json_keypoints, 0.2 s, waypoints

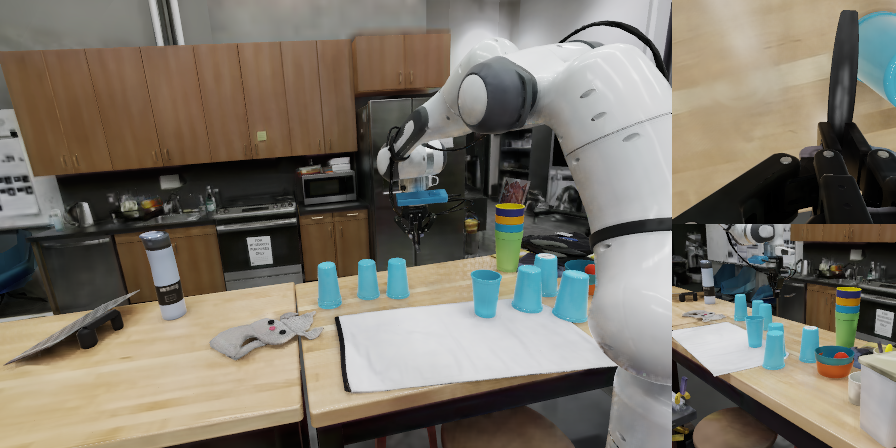R 676 -41 168, 2 -4 -100, 37 93 -3, 11. Camera -204 439 494, 94 -24 -25, -27 -96 -9
{"arm": {"points": [673.8, -36.8, 287.9, 670.4, -55.4, 168.4, 681.8, -26.9, 167.6]}}

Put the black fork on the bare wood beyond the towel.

{"arm": {"points": [700.6, -60.3, 273.0, 696.9, -69.6, 153.0, 704.0, -50.9, 153.0]}}
